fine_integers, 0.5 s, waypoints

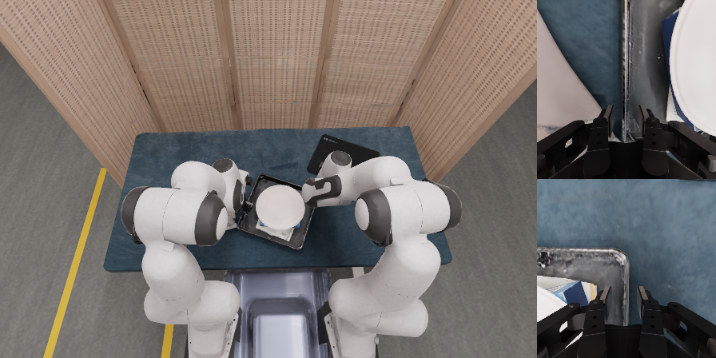R 469 -153 69, 4 10 -99, -31 -94 -11, 30. L 409 169 63, -4 -11 -99, -30 -95 12, 29. Camera -126 28 1239, 50 2 -86, 3 -100 -1
46877,-15301,6869,-29937,4761,-421,3012,40918,16937,6262,29890,-4699,-344,2918

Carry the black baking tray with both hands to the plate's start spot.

46708,-15157,3178,-29824,4895,-311,1,40910,17096,3210,29861,-4888,-376,20
